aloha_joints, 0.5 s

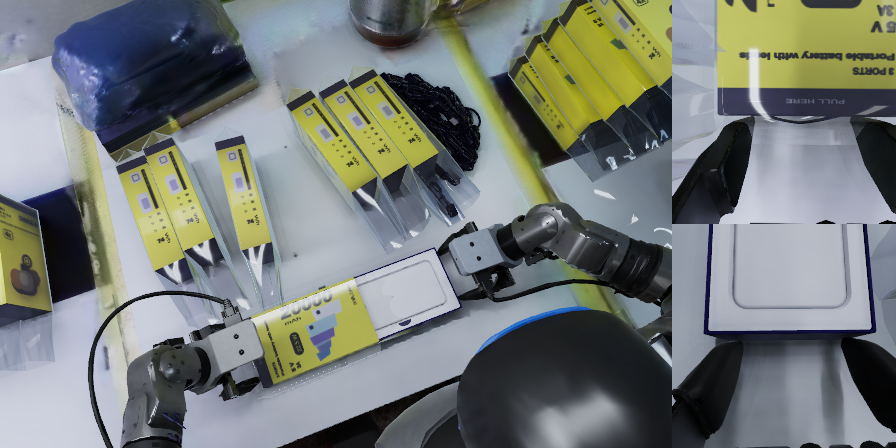R joints -15 -62 26 -27 10 26 59, 181 -101 30, -1 64 -77, 100 1 0, 67. L joints 0 79 -14 -4 -16 -3 -63, 175 223 31, 1 -49 -87, -100 -4 1, 65. Camera 90 117 762, 29 -11 -95, -35 -94 0
[0.005, 1.386, -0.244, -0.068, -0.279, -0.047, -1.097, 0.80, -0.266, -1.079, 0.448, -0.476, 0.182, 0.447, 1.025, 0.82]

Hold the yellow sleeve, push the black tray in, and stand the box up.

[0.005, 1.386, -0.244, -0.068, -0.279, -0.047, -1.097, 0.80, -0.524, -0.760, 0.734, -0.627, 0.063, 0.938, 0.911, 0.81]
